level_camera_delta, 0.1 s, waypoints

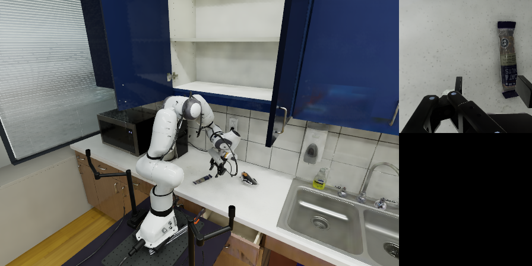R 98 837 1250, -39 92 9, -50 -29 82, 69. Camera 1138, 0 39 92, 100 0 0

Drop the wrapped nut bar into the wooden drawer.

R449520595467489487499
